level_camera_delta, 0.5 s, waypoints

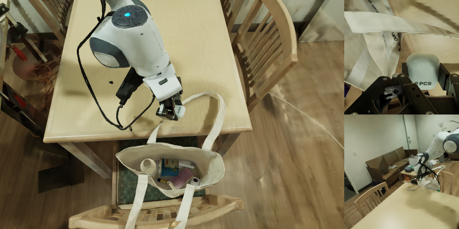R 20 617 331, 29 95 -10, 33 -1 94, 44. Camera 740, 1 89 46, 100 -1 0

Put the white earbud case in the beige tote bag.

R535511384495486481459
